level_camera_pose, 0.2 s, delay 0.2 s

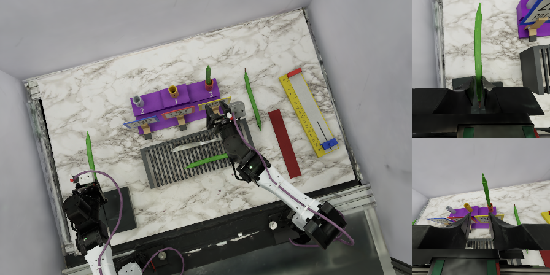R 28 1091 225, -32 17 93, 94 21 28, 46. L -388 1213 -25, -21 63 75, 97 6 22, 16. Camera 1342, 0 99 11, 100 0 0
R507773306468517593594521528046 L403803244479563575597506522016

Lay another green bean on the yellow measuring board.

R507773291486555582592537491046 L428794233498560580598515491000
